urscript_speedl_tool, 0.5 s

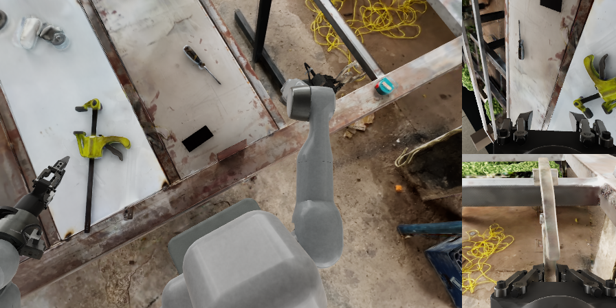R 473 1197 671, 77 48 41, 47 -1 -88, 17. L -420 768 196, 11 58 80, -51 73 -46, 55. Camera 1103, 0 96 28, 100 0 0

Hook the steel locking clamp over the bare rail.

speedl(in_tool([0.024, 0.002, 0.052, 0.00, 0.07, 0.01]), a=5) # right
rq_move(255) # right
speedl(in_tool([0.000, 0.000, 0.000, 0.00, 0.00, 0.00]), a=5) # left
rq_move(94) # left
